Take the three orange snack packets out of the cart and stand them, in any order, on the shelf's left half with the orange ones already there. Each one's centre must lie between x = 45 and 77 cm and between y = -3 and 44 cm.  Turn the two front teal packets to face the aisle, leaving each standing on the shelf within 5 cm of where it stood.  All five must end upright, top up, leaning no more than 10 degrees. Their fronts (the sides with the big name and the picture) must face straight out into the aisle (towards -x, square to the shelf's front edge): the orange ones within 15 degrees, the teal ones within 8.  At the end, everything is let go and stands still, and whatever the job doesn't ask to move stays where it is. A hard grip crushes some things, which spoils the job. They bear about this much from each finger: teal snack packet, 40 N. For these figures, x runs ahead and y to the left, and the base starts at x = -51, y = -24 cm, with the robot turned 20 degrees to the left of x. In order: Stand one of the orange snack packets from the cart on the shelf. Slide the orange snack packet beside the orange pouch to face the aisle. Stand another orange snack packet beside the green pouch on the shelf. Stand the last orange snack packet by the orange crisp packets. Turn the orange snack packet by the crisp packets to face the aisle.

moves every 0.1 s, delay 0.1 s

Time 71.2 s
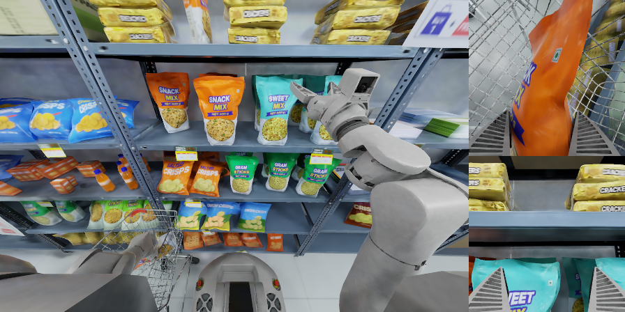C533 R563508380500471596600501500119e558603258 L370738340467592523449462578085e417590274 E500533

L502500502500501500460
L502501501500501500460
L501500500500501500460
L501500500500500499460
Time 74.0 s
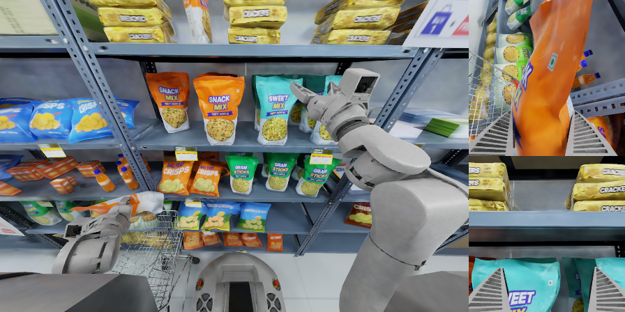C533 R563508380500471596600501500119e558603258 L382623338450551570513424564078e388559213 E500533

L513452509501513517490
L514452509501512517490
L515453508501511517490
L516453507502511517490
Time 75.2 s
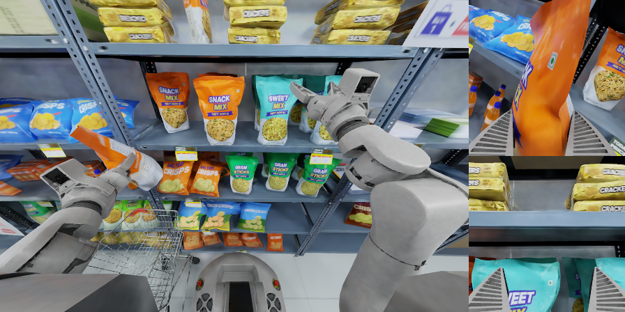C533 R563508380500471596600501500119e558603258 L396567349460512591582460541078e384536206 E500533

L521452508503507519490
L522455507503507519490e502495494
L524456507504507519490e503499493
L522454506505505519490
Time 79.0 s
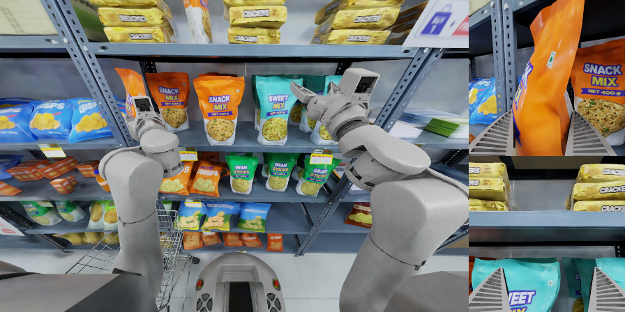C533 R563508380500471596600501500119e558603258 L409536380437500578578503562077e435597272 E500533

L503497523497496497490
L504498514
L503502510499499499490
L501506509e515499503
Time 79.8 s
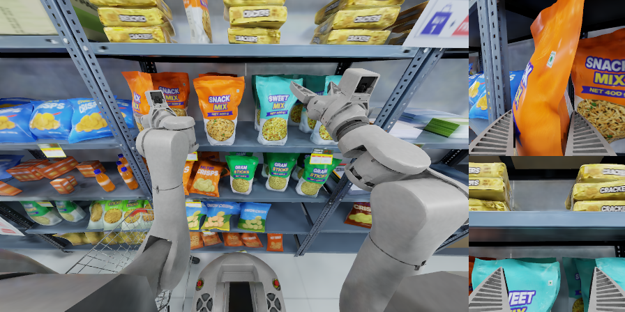C533 R563508380500471596600501500119e558603258 L408538389432506573573503568077e448594283 E500533

L503504504e512501498
L502504504500501499490e515501497
L506507506
L504506505
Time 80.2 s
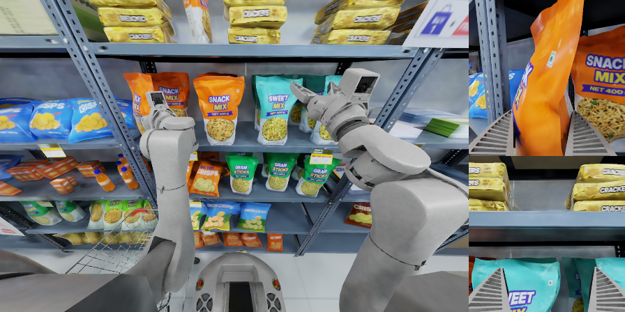C533 R563508380500471596600501500119e558603258 L407539390432507573573503568077e451594283 E500533

L502504503
L503502502e505499501
L503502502e505499501
L504502502
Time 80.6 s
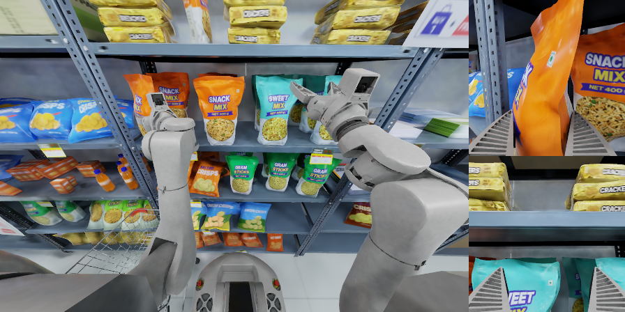C533 R563508380500471596600501500119e558603258 L407540391432507573573503568077e452594282 E500533

L504502502
L504502502
L504502502
L503501502
L502501502
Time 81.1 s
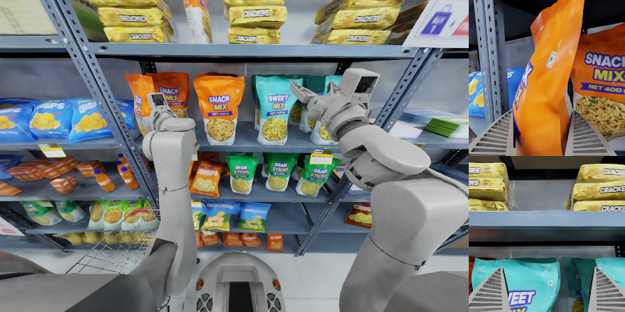C533 R563508380500471596600501500119e558603258 L407540391432507573573503568077e452594282 E500533

L502501502
L502501501
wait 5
L500500500499500500536
L500500500499500500536
L500500500499500500531
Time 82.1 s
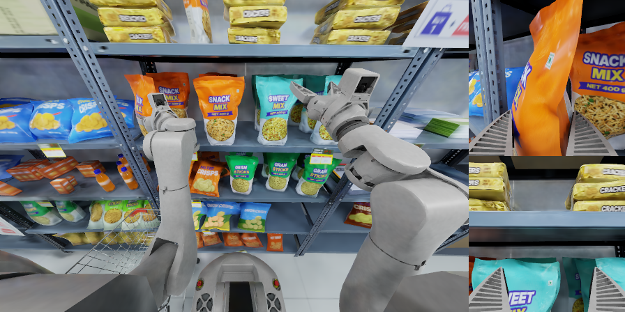C533 R563508380500471596600501500119e558603258 L408540391432507573574503568093e452594282 E500533

L499499499500500500506
hold
hold
hold
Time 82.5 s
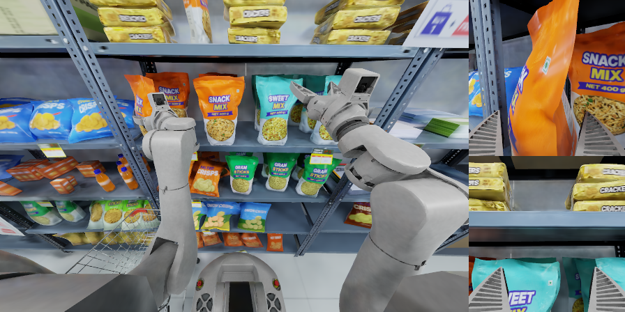C533 R563508380500471596600501500119e558603258 L408540391433507574574503567111e452595280 E500533

L508507490502503501500
L518513480505506502500
L518525484507510504492
L514534491509512505492
L511537494509513506493e462512410
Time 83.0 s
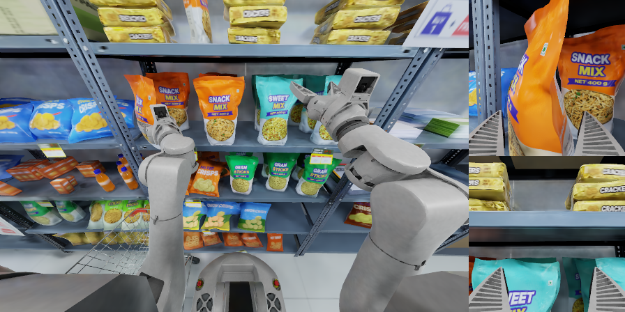C533 R563508380500471596600501500119e558603258 L415545387441498581581500559105e446601264 E500533

L513538496509513506500
L516526504505509503500
L518513512501506501500
L522502517500508500500
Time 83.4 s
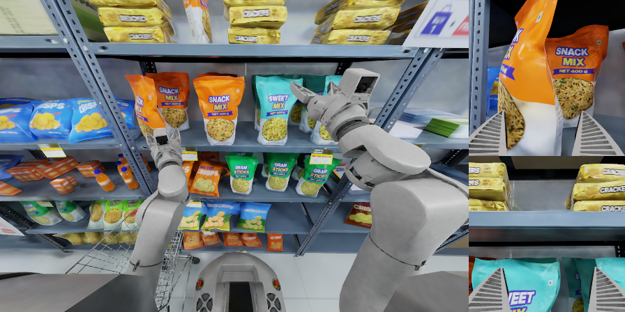C533 R563508380500471596600501500119e558603258 L420556388453487588588500547100e436603239 E500533

L524499518500510500500
L521498518501510500500
L519498520501509500500
L517498522501509500500e485496513
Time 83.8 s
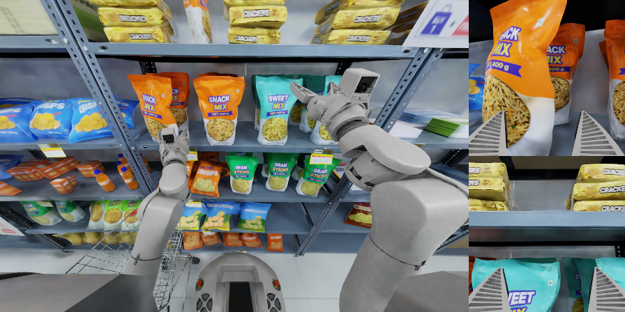C533 R563508380500471596600501500119e558603258 L429557395465488593594500535101e433603242 E500533

L515497523500510500500e483495514
L508496514500506501500
L502497505
L499487483501500500506
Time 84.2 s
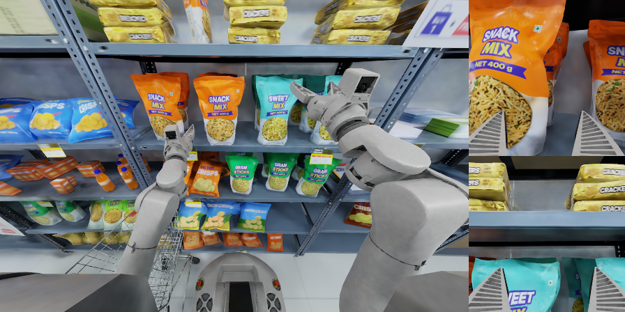C533 R563508380500471596600501500119e558603258 L434556402475487596597500525101e429601245 E500533

L499476464501500500506
L498471454500500500510
L498472453499500500508
L498472454499500500511
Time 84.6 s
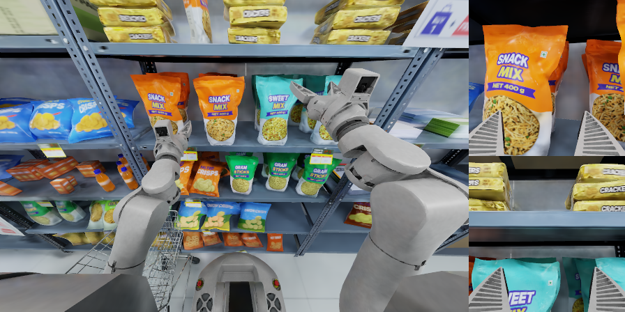C533 R563508380500471596600501500119e558603258 L434546388476487596597499524110e428601239 E500533

L498472454500499500508e493496483
L498483472e493497490
L499495491
hold
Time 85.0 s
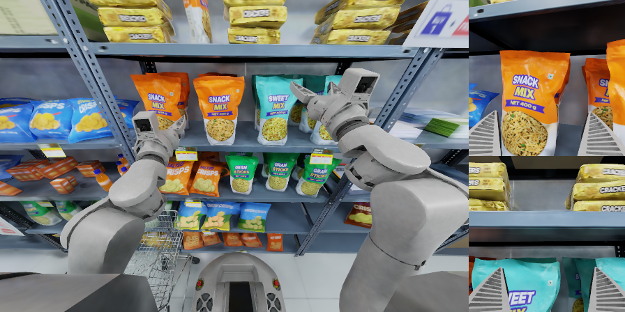C533 R563508380500471596600501500119e558603258 L434538375475486596597499525119e427600233 E500533

hold
hold
hold
hold
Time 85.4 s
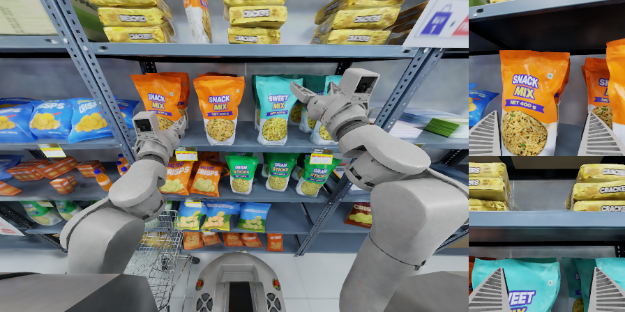C533 R563508380500471596600501500119e558603258 L434538375475487596597499525119e427600233 E500533

hold
hold
hold
hold
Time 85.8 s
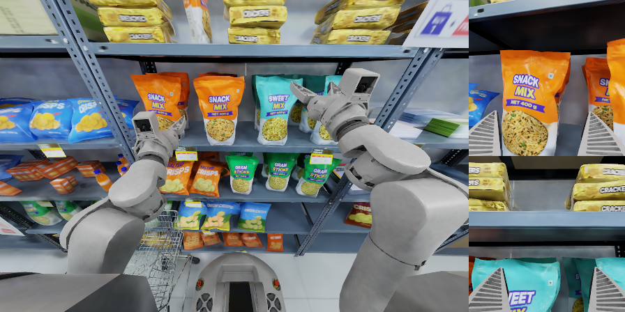C533 R563508380500471596600501500119e558603258 L434538375475487596597499525119e427600233 E500533

hold
hold
hold
hold
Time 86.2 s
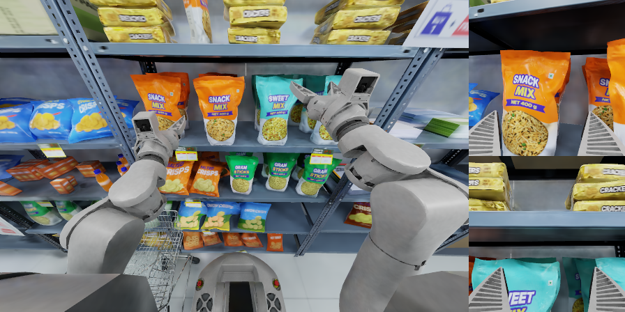C533 R563508380500471596600501500119e558603258 L434538375475487596597499525119e427600233 E500533

done
